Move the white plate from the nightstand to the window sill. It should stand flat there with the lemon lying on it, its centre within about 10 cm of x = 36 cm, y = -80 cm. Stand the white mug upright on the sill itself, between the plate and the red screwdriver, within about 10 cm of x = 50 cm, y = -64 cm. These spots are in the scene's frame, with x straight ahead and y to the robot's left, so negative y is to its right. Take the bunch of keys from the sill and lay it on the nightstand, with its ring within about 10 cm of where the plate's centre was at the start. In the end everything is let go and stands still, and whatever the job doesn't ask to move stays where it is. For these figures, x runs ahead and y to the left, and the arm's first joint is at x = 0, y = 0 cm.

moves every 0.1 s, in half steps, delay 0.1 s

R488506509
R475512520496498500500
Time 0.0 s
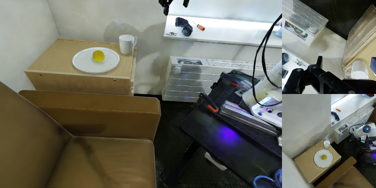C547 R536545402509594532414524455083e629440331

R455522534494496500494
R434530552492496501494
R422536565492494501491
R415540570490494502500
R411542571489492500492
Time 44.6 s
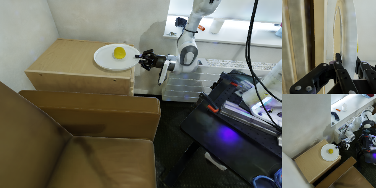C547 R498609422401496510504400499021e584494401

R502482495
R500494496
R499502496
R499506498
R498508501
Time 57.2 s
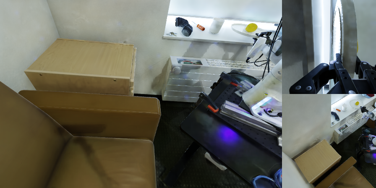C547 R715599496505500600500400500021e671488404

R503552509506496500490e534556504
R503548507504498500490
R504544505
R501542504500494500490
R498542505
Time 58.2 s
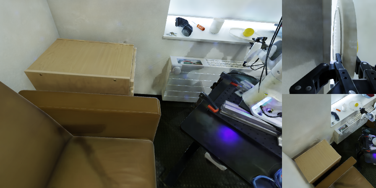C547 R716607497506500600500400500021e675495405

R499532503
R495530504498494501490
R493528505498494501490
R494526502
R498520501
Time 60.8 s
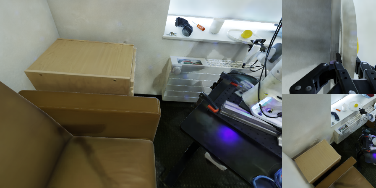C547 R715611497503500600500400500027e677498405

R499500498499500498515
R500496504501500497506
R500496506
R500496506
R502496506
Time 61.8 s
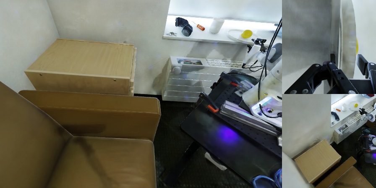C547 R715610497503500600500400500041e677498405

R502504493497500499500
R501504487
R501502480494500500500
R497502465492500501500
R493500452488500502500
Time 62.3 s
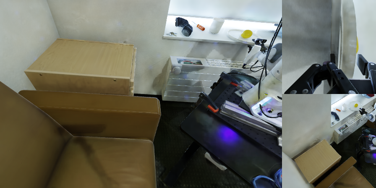C547 R716611496504501600499400501041e677497404

R490498444485500501500
R488494440485500501500
R487492449487500500500e501454478
R489494459488500502500
R490496472490500502500
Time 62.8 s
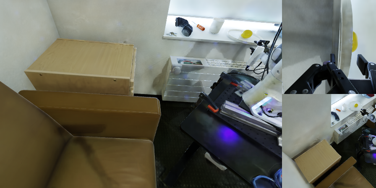C547 R715610488504506600500400506041e677493403

R493498477492500501500
R496500482494500500460
R497502486494500502460
R498504488496500501461
R498504490496500501470
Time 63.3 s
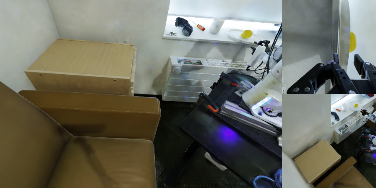C547 R715610487504507600500400507021e677491402

R498504490496500501479
R499502492496500501487
R498500494
hold
hold
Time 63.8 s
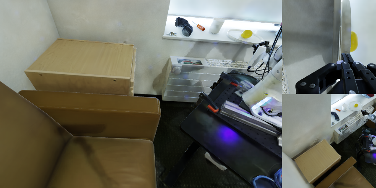C547 R715610485503509600500400509000e677490401

hold
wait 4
R503502507
R503502514
R502502523
R506502532
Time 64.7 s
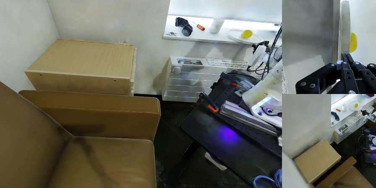C547 R714610486503509600501400509000e677490401

R506500540
R508502544
R509504552
R510506560
R510508567
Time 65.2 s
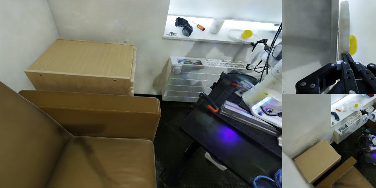C547 R714609491502509600499400509000e677490402

R509510569
R508512561
R508514557
R508516550
R509516548
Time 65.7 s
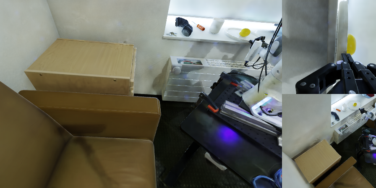C547 R714608499503510599498400510000e676491403

R508516544e502532512
R507518542e502530512
R506516540502502506500
R508518540
R509518535
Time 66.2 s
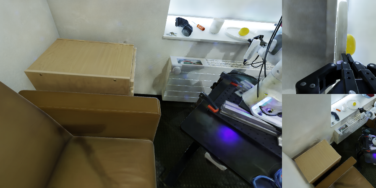C547 R714608503502510599498401510000e676492403

R509518529502504506500
R509518524502504506500
R508518521502504506500
R509516518502504506500
R509516518502504506500
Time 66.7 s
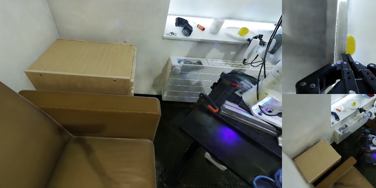C547 R715608505503510599498400510000e676493404

R506516517
R503514514
R499508509
R497508503
R496508500
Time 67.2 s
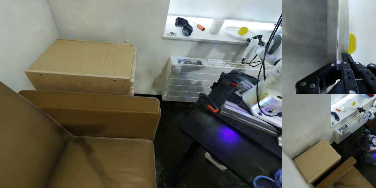C547 R716609507504508600500400508000e676495405

R497508499
R497508497
R497508497
R497508497
R497508497
R497508497
R497508497
R497508497
R496500482
R494490468
R483472449495492498514
R473452433490488497500
R448434436483476494509
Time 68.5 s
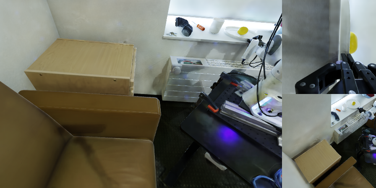C547 R715609505503509600499400509010e674493404

R426430438474466493500
R408424453471460492504
R401418464469456490507
R396418468470456488513
R394422469472454487506
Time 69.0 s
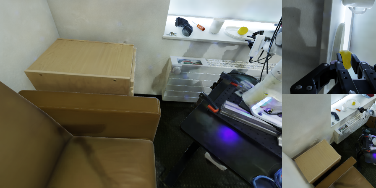C547 R702602500481527594490404526019e669481401

R394428467473454485512
R394434467475454484506
R394440467478456482511
R394444469480456482505
R394448469484454480509
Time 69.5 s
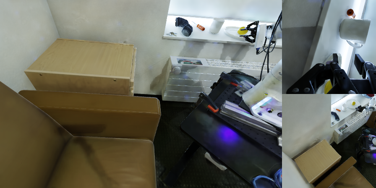C547 R682594500458546578469412535037e658469398

R394452469486454480505
R395456471490452478509
R396458473492452478505
R397462475495452476508
R400466478499452475500
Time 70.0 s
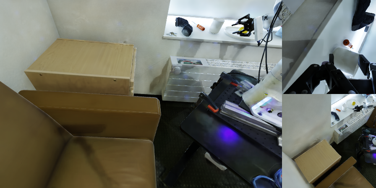C547 R665590500445556562450419529046e651465397

R403470481503450473506
R404472483507450472500
R410476487510448471500
R413480490513448472500
R417482490515448471500
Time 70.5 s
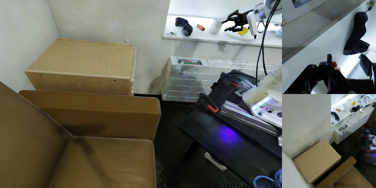C547 R645588501439565545430429508052e644463396

R420484491517448470500
R422484491517446472505
R422484491517446472505
R424484492517446472506
R427486493519446471500
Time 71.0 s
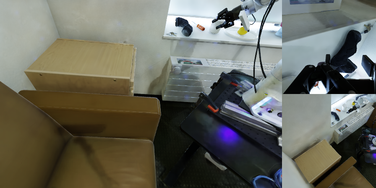C547 R631588502438571534422440483057e638463397

R429488492519446471500
R429488492517446472500
R430490494517446472500
R430492496517446472500
R431494498517446472505
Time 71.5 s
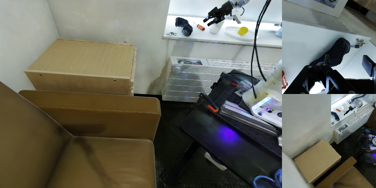C547 R616587504442578523423456454059e632463398

R431498498517446472505
R432500500517446472506
R432502500517446472500
R430502502515446473500
R431502504515446471500
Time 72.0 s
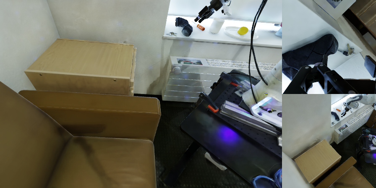C547 R598586506451586514436476427066e624464398

R427502506515446471500
R428502508515446471500e473512508
R427508510515446473506e472518510
R428512512514448474506
R433528516512456476506
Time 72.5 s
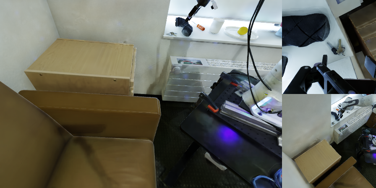C547 R583587508462592509456490411072e617467400

R441538518511460479500
R463536514507472485500
R478540515505478490500
R492538514504484492500
R499536513504486492500
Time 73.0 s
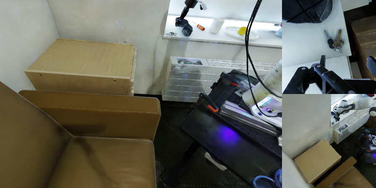C547 R572593510468594508469498405074e611473403

R498532511502486495500
R500524506502488495500
R502518506500488496500
R506516504500490496500
R508514504501490497500
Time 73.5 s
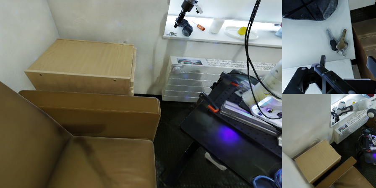C547 R569599512469595508471499404074e609478406

R509516501501492497500
R509516501501492497500
R508514499501492497500
R510508498501492497500
R512502498501492497500
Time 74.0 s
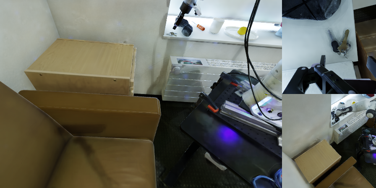C547 R568602513470595508472499404074e608480407

R514498497499492498500
R513496495499492498500
R513496495499492498500
R513496495499492498500
R511496494499494498500
